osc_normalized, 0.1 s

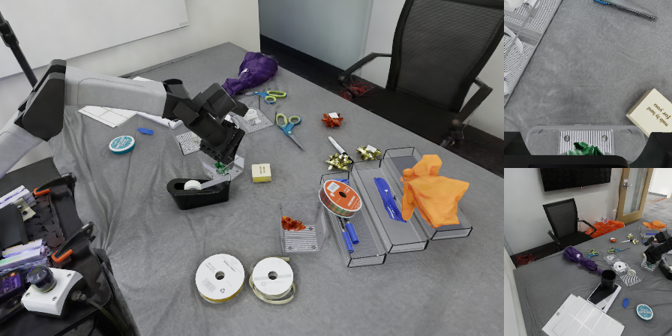R 570 -117 37, 53 12 -84, 21 -98 -1, 44. Camera 265 -733 624, 40 63 -67, 81 -58 -6

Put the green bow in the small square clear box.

[0.000, -0.001, 0.045, -0.003, -0.004, 0.000, -0.65]
